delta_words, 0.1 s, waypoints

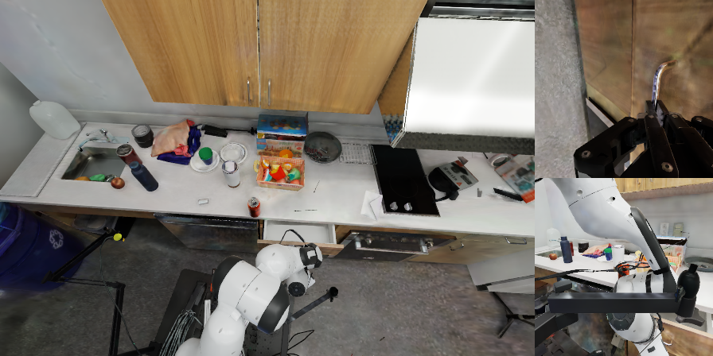R 178 1256 294, 16 80 58, 6 -59 80, 8. Camera 1340, 1 85 53, 100 -1 0

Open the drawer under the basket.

R left 3 near 22 tipnear 2 open 22
